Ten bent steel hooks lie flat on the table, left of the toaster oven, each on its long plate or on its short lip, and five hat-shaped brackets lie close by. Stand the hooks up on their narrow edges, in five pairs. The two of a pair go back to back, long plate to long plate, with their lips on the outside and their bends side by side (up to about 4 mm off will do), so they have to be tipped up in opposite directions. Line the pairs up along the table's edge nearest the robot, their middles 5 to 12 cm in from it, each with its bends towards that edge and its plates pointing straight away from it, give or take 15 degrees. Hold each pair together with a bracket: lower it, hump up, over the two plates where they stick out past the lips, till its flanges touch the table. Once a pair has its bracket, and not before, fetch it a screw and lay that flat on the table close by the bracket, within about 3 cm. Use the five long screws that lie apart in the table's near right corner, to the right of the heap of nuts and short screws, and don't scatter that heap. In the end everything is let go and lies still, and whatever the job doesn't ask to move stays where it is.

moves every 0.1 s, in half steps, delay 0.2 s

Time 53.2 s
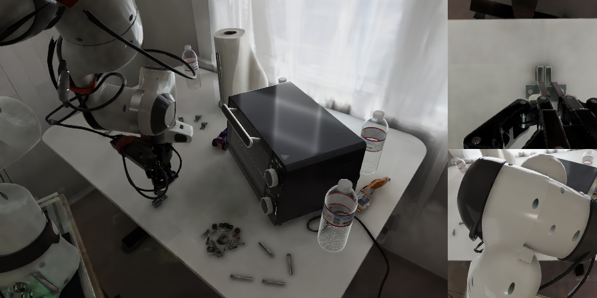C538 R441653399484597482426500567011e436500335

hold
hold
hold
hold
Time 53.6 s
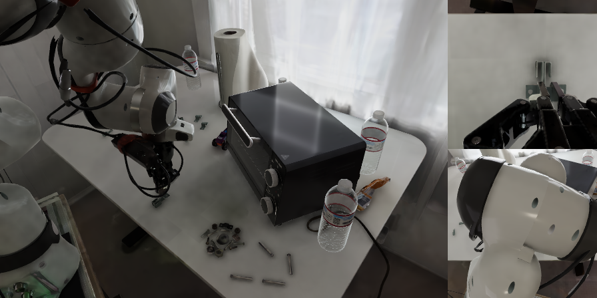C538 R441653399484597483426500567011e436500335

R500504497
R497508497
R497508497
R499508499
R499506499
R500506497
R501506499
R501506499
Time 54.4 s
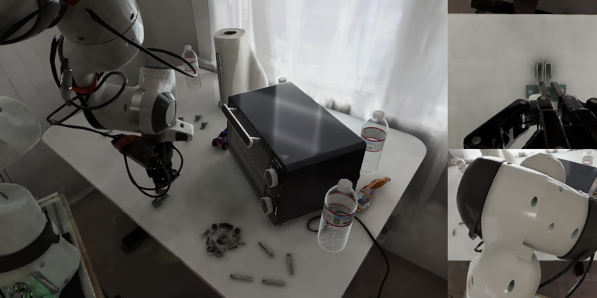C538 R441653399485597482425500566011e436500336

R500504500
R497502503
R497502503
R497502503
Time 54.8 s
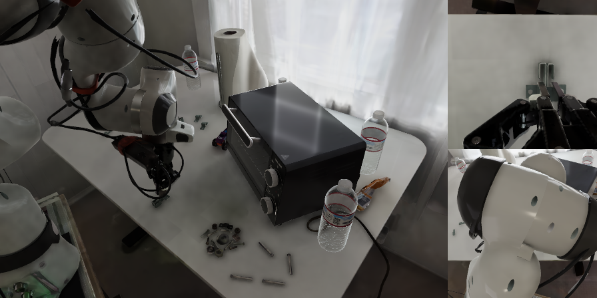C538 R442654398485597482425501566011e436500336

hold
hold
hold
hold
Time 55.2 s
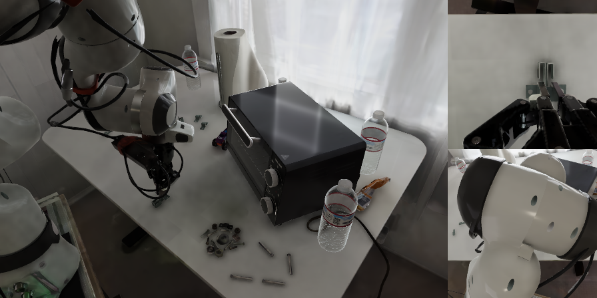C538 R442654399485597482426501567011e437500336

hold
R499504501
R499508501
R499508501
R500506503
hold
